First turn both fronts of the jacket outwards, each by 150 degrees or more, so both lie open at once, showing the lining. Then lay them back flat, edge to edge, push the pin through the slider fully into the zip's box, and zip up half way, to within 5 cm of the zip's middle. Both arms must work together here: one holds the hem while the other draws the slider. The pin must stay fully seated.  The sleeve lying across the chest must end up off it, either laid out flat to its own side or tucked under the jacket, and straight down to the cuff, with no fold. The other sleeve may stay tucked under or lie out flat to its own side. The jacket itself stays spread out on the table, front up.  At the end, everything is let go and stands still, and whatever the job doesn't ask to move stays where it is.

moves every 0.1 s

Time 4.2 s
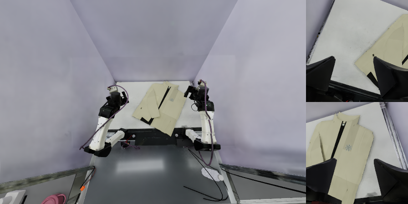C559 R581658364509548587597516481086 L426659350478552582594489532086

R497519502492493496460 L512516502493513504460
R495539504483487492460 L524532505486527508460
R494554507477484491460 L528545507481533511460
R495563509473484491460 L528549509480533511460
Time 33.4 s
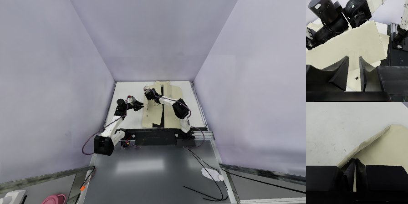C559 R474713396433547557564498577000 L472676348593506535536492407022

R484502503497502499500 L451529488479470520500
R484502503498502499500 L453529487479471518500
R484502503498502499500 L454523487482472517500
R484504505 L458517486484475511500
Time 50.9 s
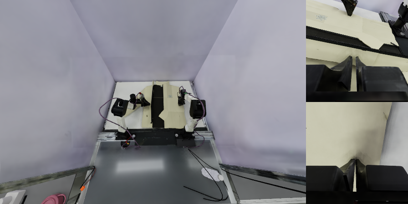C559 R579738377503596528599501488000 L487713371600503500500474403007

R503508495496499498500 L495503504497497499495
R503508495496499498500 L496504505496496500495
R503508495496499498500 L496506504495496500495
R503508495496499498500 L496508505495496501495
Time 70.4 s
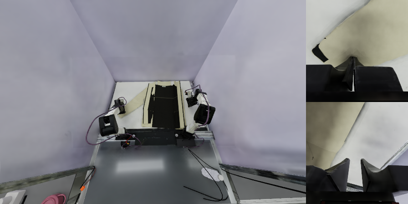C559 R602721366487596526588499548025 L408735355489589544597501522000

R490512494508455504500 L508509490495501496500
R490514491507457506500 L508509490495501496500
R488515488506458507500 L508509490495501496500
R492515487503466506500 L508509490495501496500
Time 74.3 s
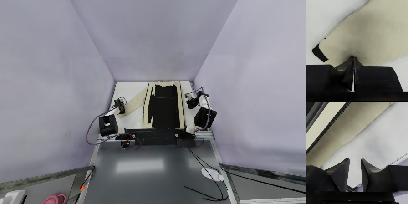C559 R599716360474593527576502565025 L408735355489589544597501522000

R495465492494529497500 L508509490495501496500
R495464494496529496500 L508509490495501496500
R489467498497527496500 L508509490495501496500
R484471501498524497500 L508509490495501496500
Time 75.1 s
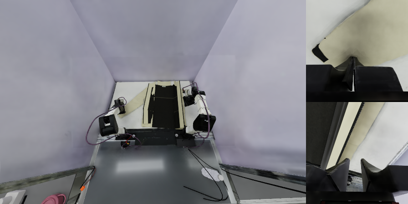C559 R584704359489595529593500535025 L408735355489589544597501522000

R458495513503500498500 L508509490495501496500
R463498515505494498500 L508509490495501496500
R474505517508481499500 L508509490495501496500
R482512517509471500500 L508509490495501496500
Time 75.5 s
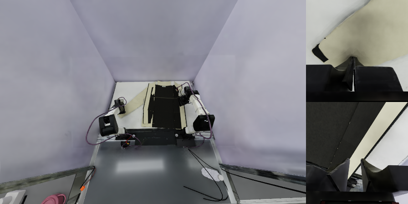C559 R573704360486594530590499543025 L408735355489589544597501522000

R492521513508467500500 L508509490495501496500
R496525510507464500500 L508509490495501496500
R501526511507466501500 L508509490495501496500
R505525511507467502500 L508509490495501496500
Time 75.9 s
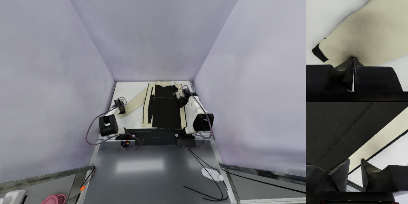C559 R572712361478594528574497567025 L408735355489589544597501522000

R512525513507471503500 L508509490495501496500
R515526513506473504500 L508509490495501497500
R518526513505475504500 L508509490495501496500
R519525512505475504500 L508509490495501496500
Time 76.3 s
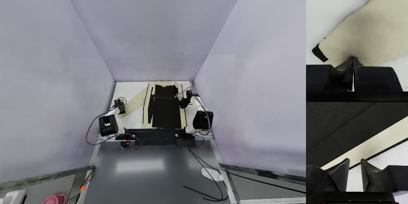C559 R579718363471592525559497580025 L408735355489589544597501522000

R522525510503481505500 L507509490495500496500
R523525507500488505500 L508509490495501496500
R515519505500492504500 L508509490495501496500
R505512504500494503500 L508509490495501496500
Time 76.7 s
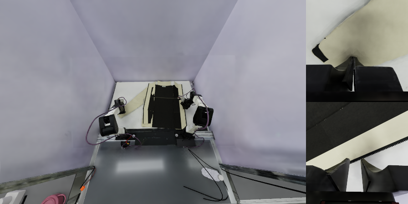C559 R587725364467592522553499585025 L408735355489589544597501522000

R498504505502494503500 L508509490495501496500
R496503504501495503500 L508509490495501496500
R496503504501496503500 L508509490495501496500
R495503503501496503500 L508509490495501496500
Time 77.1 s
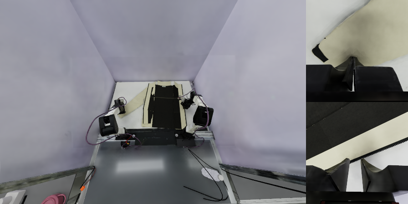C559 R586725364466591522551498586025 L408735355489589544597501522000

R496503503500497502500 L508509490495501496500
R498502503 L508509490495501497500
R499501502 L508509490495501496500
R500499502 L507509490495501496500
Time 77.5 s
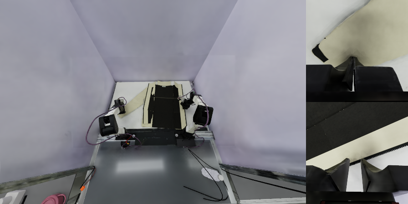C559 R586726365464591521549500587025 L408735355489589544597501522000

R500497502 L507509490495500496500
R501497502 L508509490495501496500
R501497502 L508509490495501496500
R501497502 L508509490495501496500
R501497502 L508509490495501496500
R501498502 L508509490495501496500
L508509490495501496500
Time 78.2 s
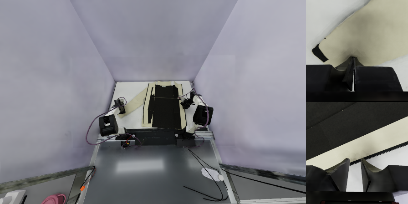C559 R586726365464591521549499587025 L408735355489589544597501522000

L508509490495501497500
L508509490495501496500
L507509490495501496500
R499507504503501499500 L507509489495500496500
R499514508505502499500 L508509490495501496500
R496520505504501499500 L508509490495501496500
R494524498 L508509490495501496500
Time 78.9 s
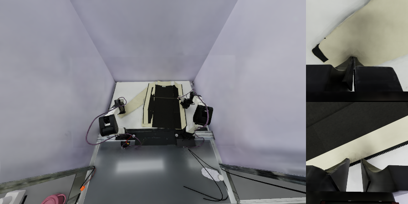C559 R586728368464590526549494587025 L408735355489589544597501522000

R492523493 L508509490495501496500
R494518493 L508509490495501496500
R495516492497501500500 L508509490495501496500
R495515491496501501500 L508509490495501496500
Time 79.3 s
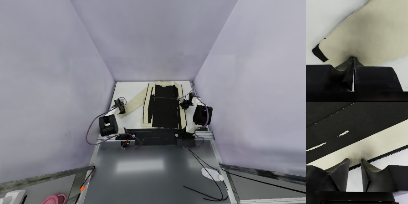C559 R585731367465590526549494587025 L408735355489589544597501522000

R495516491496501501500 L508509490495501496500
R494519488495501501500 L508509489495501496500
R494520487494501501500 L508509490495501496500
R494520486494501501500 L508509490495501497500
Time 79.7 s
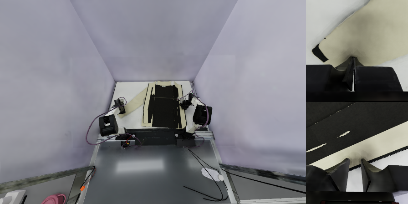C559 R585733367465590526549494587025 L408735355489589544597501522000

R495517487494501501500 L508509489495501496500
R496516487494501501500 L508509489495501496500
R496514488495501501500 L507509489495500496500
R496513488495501501500 L508509490495501496500
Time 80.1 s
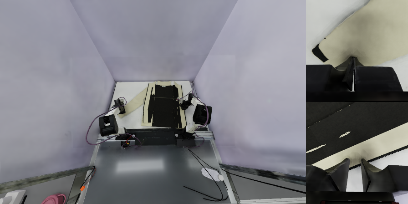C559 R585734367465590526549494587025 L408735355489589544597501522000

R496512488495501501500 L508509490495501496500
R496512487495501501500 L508509489495501497500
R496511488495501501500 L508509489495501496500
R497507492496501501500 L508509489495501496500
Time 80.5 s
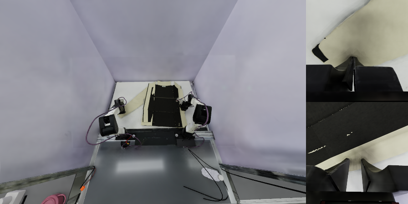C559 R584736365464590524549497587025 L408735355489589544597501522000

R499503497 L508509489495501496500
R499502496 L508509489495501496500
R499501497 L508509490495501496500
R499501496 L508509490495501496500
R499501497 L508509490495501496500
R499501497 L508509489495501496500
R499501497 L508509489495501496500
R499501497 L508509489495501496500
R499501497 L508509490495501497500
R499501497 L508509489495501497500
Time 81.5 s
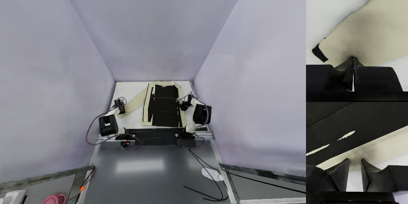C559 R584736365464590524550497587025 L408735355489589544597501522000

R499501497499500500475 L508509490495501496500
R499501497498500500475 L507509489495500496500
R500501499500499500484 L507509489495500496500
R499500500500499500493 L508509489495501496500
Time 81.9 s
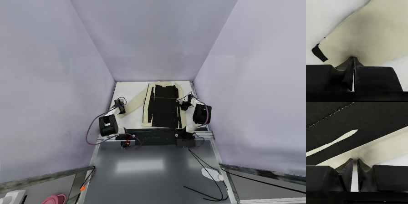C559 R584737364464591522550498587008 L408735355489589544597501522000

R499500500500499500493 L508509489495501496500
R499500500500499500493 L508509489495501496500
L508509489495501496500
L508509489495501496500
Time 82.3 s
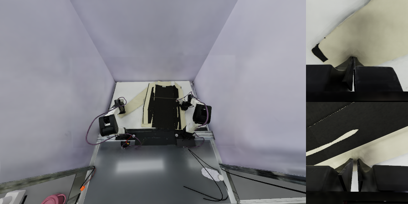C559 R584737364464591522550498587008 L408735355489589544597501522000

L508509489495501496500
L508509489495501496500
L508509489495501496500
L508509489495501496500
L508509489495501496500
L508509489495501496500
R500497497499500500493 L508509489495501496500
R500494494497500500493 L508509489495501496500
R504491493496502496493 L508509489495501496500
R507488492495504492493 L508509489495501496500
R509481493495505484493 L508509489495501496500
R510474494496507477493 L508509489495501496500
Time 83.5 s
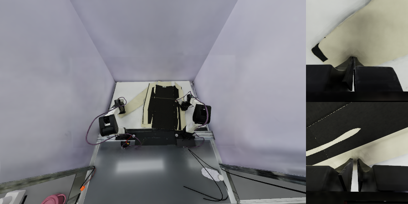C559 R584736362472594518551499586008 L408735355489589544597501522000

R508467496498506473493 L508509489495501497500
R505462498500506473493 L508509489495501497500
R501459501501505474493 L507509489495501496500
R498458501501505474493 L507509489495500496500
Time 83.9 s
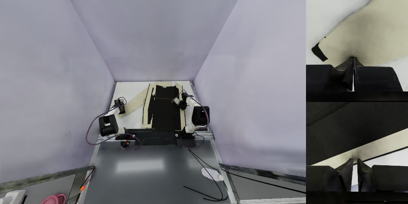C559 R583729360497599514550490586008 L408735355489589544597501522000

R495458503502504475493 L507509489495500496500
R494459504503504475493 L508509489495501497500
R492463505503503475493 L508509489495501496500
R492466505503503474493 L507509489495501496500
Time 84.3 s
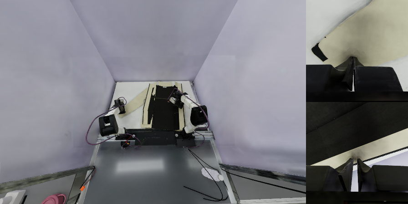C559 R577721361517598513546480587008 L408735355489589544597501522000

R491469505502503474493 L507509489495500496500
R490469505503503474493 L508509489495501497500
R487471505503503475493 L508509489495501497500
R485472505503502474493 L507509489495501496500
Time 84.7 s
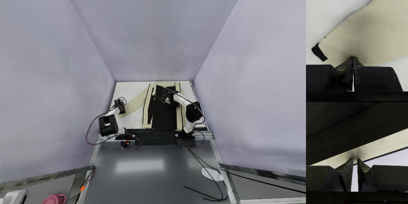C559 R569716362538592511539473588008 L408735355489589544597501522000

R483475506503502475493 L507509489495500496500
R482477506503501476493 L507509489495500497500
R481480507504501479493 L508509489495501497500
R479483508504500481493 L508509489495501496500
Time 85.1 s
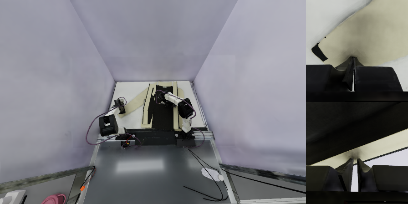C559 R560716363555583510533467589008 L408735355489589544597501522000

R478488509504499484493 L507509489495500496500
R476493510505499487493 L507509489495500496500
R477500512505497490493 L507509489495501497500
R476505513504496493493 L508509489495501497500
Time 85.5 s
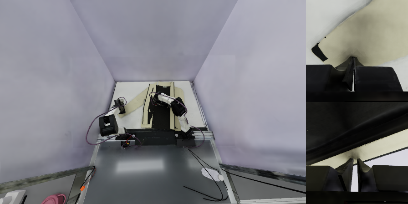C559 R552719364565576509528465589008 L408735355489589544597501522000

R484499512505496496493 L508509489495501496500
R491493511505497498493 L507509489495501496500
R496486511506498500493 L507509489495500497500
R496485511506498501493 L508509489495501496500
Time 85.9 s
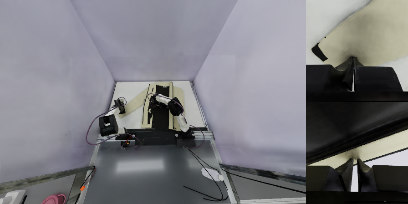C559 R549722364568573509525465590008 L408735355489589544597501522000

R496486511506498501493 L508509489495501496500
R496487511506498502493 L507509489495500497500
R496489510506498502493 L508509489495501496500
R496492509506498502493 L508509489495501496500
